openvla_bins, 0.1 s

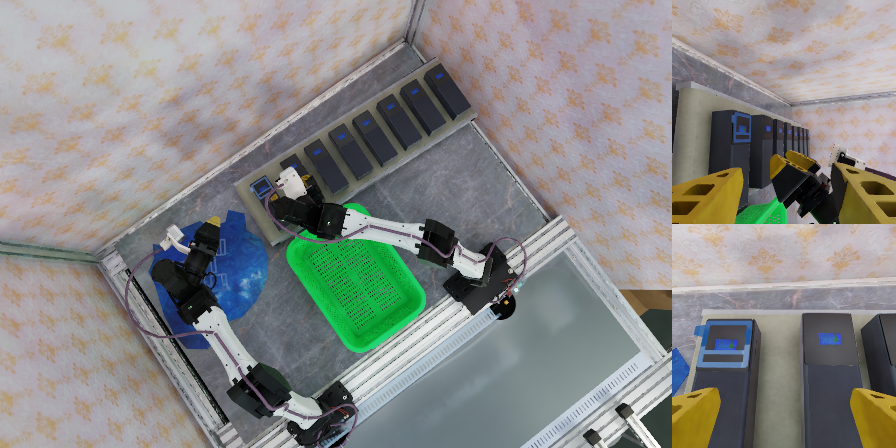R -124 -95 1297, -42 -50 76, 83 -55 10, 77. L -306 1 1207, 32 -88 36, 29 -27 -92, 52. Camera 1424, 0 -13 -99

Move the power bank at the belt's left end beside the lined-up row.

123 131 129 128 127 128 212 127 128 128 130 131 127 142
